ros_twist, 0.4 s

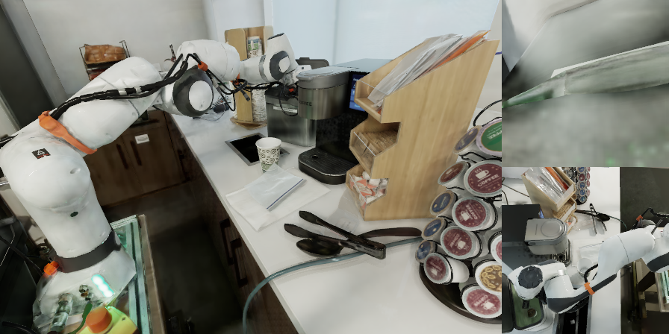R 827 305 406, 35 -1 -94, -8 100 -4, 14. Camera 199 -551 762, 34 80 -49, 90 -43 -10

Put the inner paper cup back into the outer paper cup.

twist: {linear: {x: 0.000, y: 0.000, z: 0.000}, angular: {x: 0.00, y: 0.00, z: 0.00}}
gripper: {position: 0.014}
